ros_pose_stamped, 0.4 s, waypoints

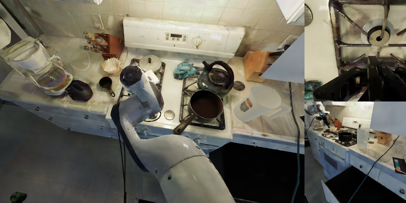R 699 321 142, 34 1 -94, -1 100 1, 1. Camera 331 209 804, 46 8 -89, 17 -99 0
pose: {position: {x: 0.6995, y: 0.3209, z: 0.1422}, orientation: {x: -0.006, y: 0.985, z: 0.005, w: 0.171}}
gripper: {position: 0.0013}

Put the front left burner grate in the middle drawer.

pose: {position: {x: 0.7234, y: 0.3552, z: 0.0966}, orientation: {x: -0.003, y: 0.987, z: 0.001, w: 0.158}}
gripper: {position: 0.0016}
